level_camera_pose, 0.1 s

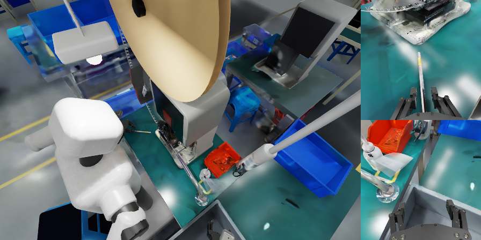R 178 896 9, 41 59 70, 86 -1 -50, 72. L -318 1015 578, 86 49 -16, -15 -6 -99, 26. Camera 1049, 0 84 54, 100 0 0
R544724252541559570586499450072 L420754394586549484485494401026

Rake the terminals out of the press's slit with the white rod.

L411755396589544487487497401026
